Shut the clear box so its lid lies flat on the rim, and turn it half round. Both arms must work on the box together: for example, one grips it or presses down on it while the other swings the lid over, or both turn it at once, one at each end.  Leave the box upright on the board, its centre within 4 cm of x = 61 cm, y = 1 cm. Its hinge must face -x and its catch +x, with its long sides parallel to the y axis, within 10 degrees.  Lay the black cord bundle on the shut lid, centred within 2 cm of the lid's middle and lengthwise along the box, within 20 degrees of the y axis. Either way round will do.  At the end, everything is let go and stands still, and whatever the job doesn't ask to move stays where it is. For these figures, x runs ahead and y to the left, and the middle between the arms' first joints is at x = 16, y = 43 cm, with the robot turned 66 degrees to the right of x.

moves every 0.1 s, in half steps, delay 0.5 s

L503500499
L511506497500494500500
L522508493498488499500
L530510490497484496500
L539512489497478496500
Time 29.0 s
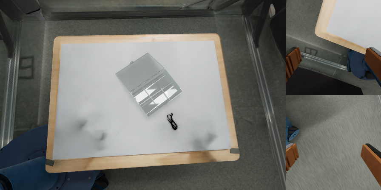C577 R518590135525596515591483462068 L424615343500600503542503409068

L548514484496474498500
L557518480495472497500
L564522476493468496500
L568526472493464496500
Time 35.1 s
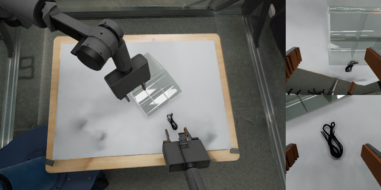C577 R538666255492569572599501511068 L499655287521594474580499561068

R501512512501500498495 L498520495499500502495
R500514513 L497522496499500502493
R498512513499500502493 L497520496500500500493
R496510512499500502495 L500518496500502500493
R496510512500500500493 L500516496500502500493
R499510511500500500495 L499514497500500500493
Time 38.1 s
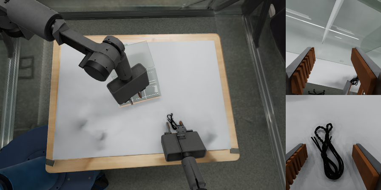C577 R539674262492569572599500511048 L499668284520594473580500560038

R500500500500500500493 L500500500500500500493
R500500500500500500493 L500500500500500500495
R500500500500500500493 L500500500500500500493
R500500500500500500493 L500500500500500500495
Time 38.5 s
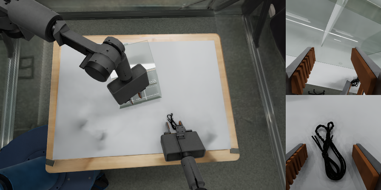C577 R538674262492569572599500511047 L499669284520594473580500560037

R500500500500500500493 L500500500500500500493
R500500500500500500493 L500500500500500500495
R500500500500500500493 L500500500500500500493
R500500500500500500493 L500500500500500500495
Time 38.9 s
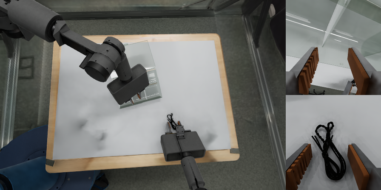C577 R538674262492569572599500511035 L499669284520594473580500560027

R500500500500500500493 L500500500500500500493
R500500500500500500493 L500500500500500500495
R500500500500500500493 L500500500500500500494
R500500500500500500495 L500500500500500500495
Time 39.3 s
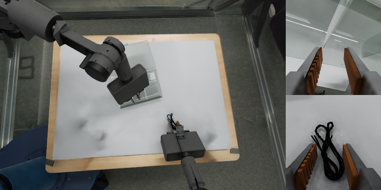C577 R538674262492569572599500511026 L499669284520594473580500560021

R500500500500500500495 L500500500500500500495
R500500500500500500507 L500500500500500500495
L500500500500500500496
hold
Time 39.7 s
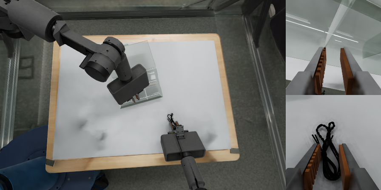C577 R538674262492569572599500511019 L499669284520594473580500560011

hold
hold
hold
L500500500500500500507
